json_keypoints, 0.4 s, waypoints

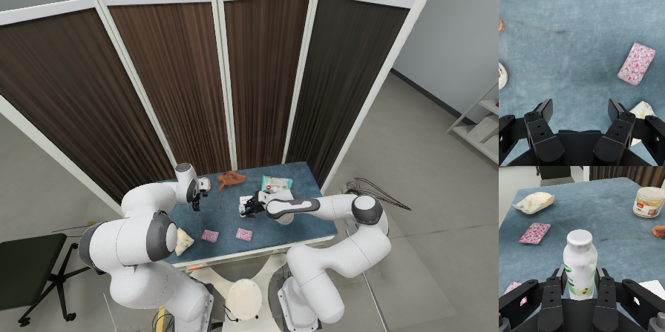R 431 -5 84, 7 84 -54, 99 -10 -3, 34. L 447 254 164, 0 1 -100, -100 -10 0, 70. Camera -124 -23 1151, 65 -3 -76, -6 -100 -1
{"right": {"points": [422.7, -105.6, 148.8, 403.6, -2.3, 84.6, 457.7, -7.9, 82.7]}, "left": {"points": [447.4, 253.4, 284.0, 402.3, 249.7, 164.1, 491.7, 258.5, 163.8]}}

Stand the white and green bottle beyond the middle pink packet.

{"right": {"points": [427.8, -103.5, 121.5, 412.5, 1.2, 61.5, 452.9, -0.7, 61.5]}, "left": {"points": [447.3, 253.7, 284.2, 402.1, 250.0, 164.3, 491.8, 258.7, 164.1]}}
